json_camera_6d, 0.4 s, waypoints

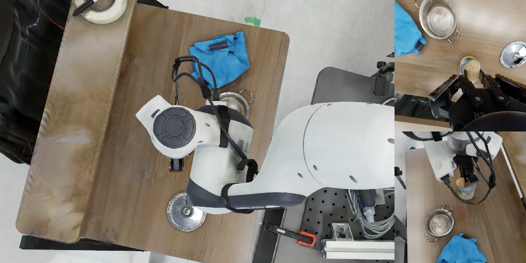R -47 29 1085, -2 10 99, 0 99 -10, 29. Camera 1175, 0 -13 -99
{"arm": {"position": [-0.047, 0.029, 1.085], "rotation": [1.000, 0.004, 0.024, -0.001, 0.995, -0.102], "gripper": 0.029}}

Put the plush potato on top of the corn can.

{"arm": {"position": [-0.055, 0.030, 1.105], "rotation": [1.000, -0.016, 0.002, 0.016, 0.992, -0.128], "gripper": 0.000}}
